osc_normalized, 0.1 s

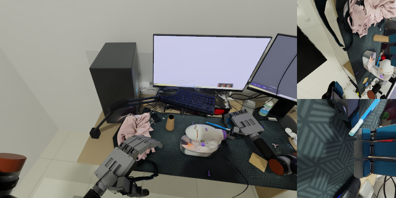R 652 -472 30, 22 -8 -97, -90 37 -24, 0, tips -97 -74 130, -85 -89 119, -50 -87 89, -26 -103 87. L 344 23 155, 0 -42 -91, 99 -10 5, 145, tips -105 36 147, -158 206 126, -127 221 126, -95 235 127. Base. Camera 128 1 743, 75 1 -66, 0 -100 -1

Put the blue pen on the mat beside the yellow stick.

[0.000, 0.000, 0.000, 0.000, 0.000, 0.000, 1.00, 0.000, 0.000, 0.000, 0.000, 0.000, 0.000, 0.000, 0.000, 0.000, 0.000, 0.000, 0.000, 0.000, 0.000, 0.000, 0.000, 0.000, 0.000, -0.99, 0.000, 0.000, 0.000, 0.000, 0.000, 0.000, 0.000, 0.000, 0.000, 0.000, 0.000, 0.000, 0.000, 0.000, 0.000]
